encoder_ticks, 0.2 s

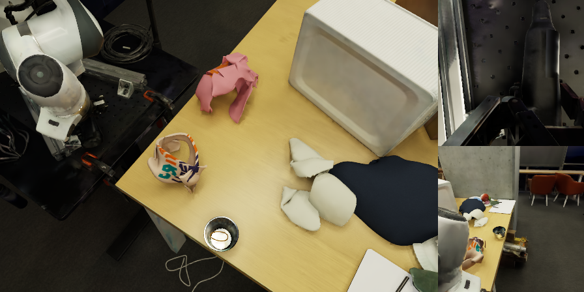R joints -12 4 -2 -167 9 146 4, 208 -40 53, -39 20 -90, 45 89 0, 47. Camera 796 -225 751, -30 41 -86, 81 59 0
1908,2089,2020,147,2151,3709,2088,47

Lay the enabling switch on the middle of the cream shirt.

1910,1946,2022,173,2113,3548,2143,7
